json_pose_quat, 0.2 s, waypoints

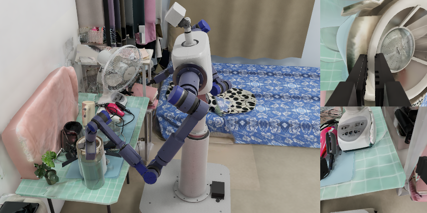R 323 -425 162, 83 6 -56, -9 -97 -23, 82. L 498 378 205, 28 -39 -88, 25 -85 46, 6. Base. Camera -60 1635 1388, 12 -82 -56, -99 -15 0
{"right": {"position": [0.323, -0.425, 0.162], "rotation": [0.082, -0.878, 0.094, -0.463], "gripper": 0.082}, "left": {"position": [0.498, 0.378, 0.205], "rotation": [0.220, 0.956, 0.159, 0.112], "gripper": 0.006}, "base": [0.000, 0.000, 0.000]}

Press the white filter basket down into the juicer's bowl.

{"left": {"rotation": [0.219, 0.956, 0.158, 0.112], "gripper": 0.000}}
